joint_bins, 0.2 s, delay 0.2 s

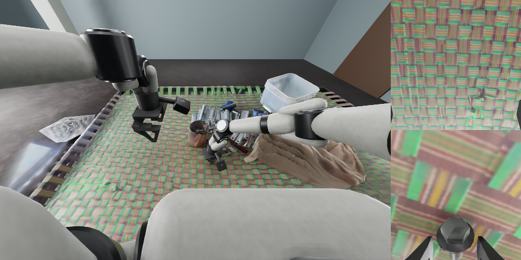R joints -56 16 -87 -69 -66 -44 -39, 424 -31 16, 0 0 -100, -36 93 0, 32. L joints -86 80 -74 -142 10 52 -76, 344 184 348, -2 1 -100, -100 0 2, 89. Torso joints 249. Base. Camera 63 62 633, 69 -1 -72, 0 -100 1

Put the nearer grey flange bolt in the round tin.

127 128 128 128 128 128 128 0 128 128 128 128 128 128 128 253 128 128 128 128
